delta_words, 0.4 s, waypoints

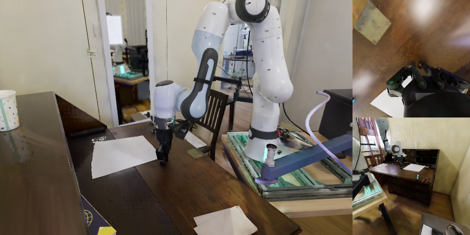R -52 533 793, -3 100 -1, -28 -2 -96, 31. Camera 541, 0 38 92, 100 0 0

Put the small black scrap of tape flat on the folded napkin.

R left 3 near 2 tipaway 0 close 1
